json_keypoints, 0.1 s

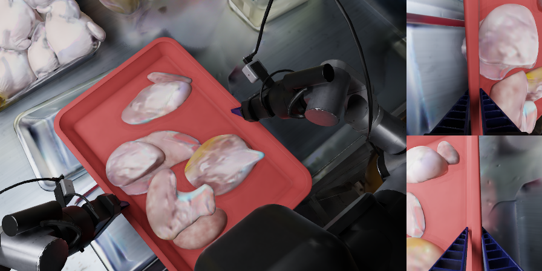R 388 -275 166, 58 32 -75, 9 -94 -34, 22. L 354 100 166, 12 -53 -84, 6 -84 54, 18. Camera 141 23 1026, 26 -20 -94, -61 -79 0
{"right": {"points": [318.8, -313.9, 256.1, 386.1, -255.2, 173.2, 389.9, -294.8, 159.0]}, "left": {"points": [339.8, 162.8, 266.6, 355.1, 83.7, 175.7, 352.7, 115.5, 155.5]}}

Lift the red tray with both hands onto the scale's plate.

{"right": {"points": [319.9, -301.4, 258.1, 389.4, -253.6, 172.1, 391.2, -272.4, 165.5]}, "left": {"points": [341.1, 176.1, 271.1, 357.5, 104.2, 175.9, 356.3, 121.0, 165.1]}}
